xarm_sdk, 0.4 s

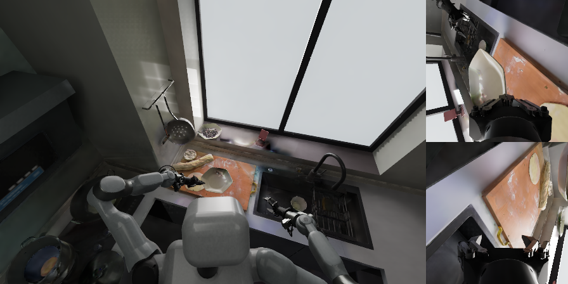R 378 -375 327, 66 41 -63, 53 34 77, 88. L 510 29 405, 19 -75 -64, -17 62 -77, 3. Camera -100 -38 1499, 67 -1 -74, -5 -100 -3
right.set_servo_cartesian([378.4, -374.7, 327.3, 129.3, 0.4, 122.1])
right.set_gripper_position(841)
left.set_servo_cartesian([510.5, 28.5, 405.0, -129.7, -0.6, -165.4])
left.set_gripper_position(31)

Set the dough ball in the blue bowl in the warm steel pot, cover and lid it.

right.set_servo_cartesian([378.5, -374.5, 327.5, 129.3, 0.5, 122.1])
right.set_gripper_position(847)
left.set_servo_cartesian([501.1, 73.6, 468.4, -129.1, -0.1, -165.2])
left.set_gripper_position(0)
